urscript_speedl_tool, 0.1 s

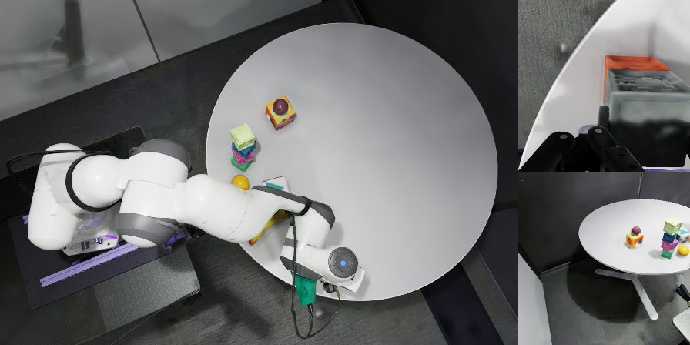R 187 1334 79, -2 100 2, -28 -2 96, 54. Camera 1423, 0 96 27, 100 0 0

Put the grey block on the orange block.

speedl(in_tool([0.000, 0.000, 0.000, 0.00, 0.00, 0.00]), a=5)
rq_move(0)
